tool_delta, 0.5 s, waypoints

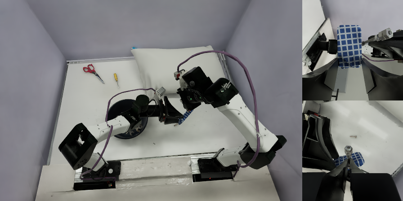R 148 683 341, -29 87 40, 83 2 56, 6. L 123 732 302, 99 11 8, 10 -99 3, 51. Camera 969, -1 88 47, 100 1 0

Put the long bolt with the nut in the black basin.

R501503501497500500494 L496516491494501505460
